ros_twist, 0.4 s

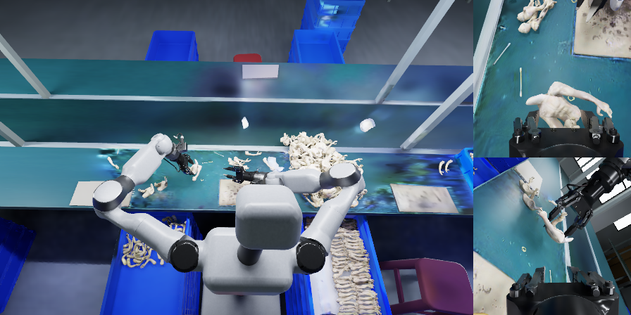R 491 108 112, 36 87 -34, 60 6 79, 35. L 516 283 85, 7 -38 -92, -99 -12 -3, 63. Camera -167 40 1332, 52 0 -85, 2 -100 1

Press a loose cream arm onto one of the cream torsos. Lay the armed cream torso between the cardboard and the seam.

right_twist: {linear: {x: 0.061, y: -0.088, z: -0.010}, angular: {x: -0.06, y: 0.78, z: -0.76}}
right_gripper: {position: 0.035}
left_twist: {linear: {x: 0.127, y: 0.085, z: -0.056}, angular: {x: 0.05, y: 0.04, z: 0.73}}
left_gripper: {position: 0.023}
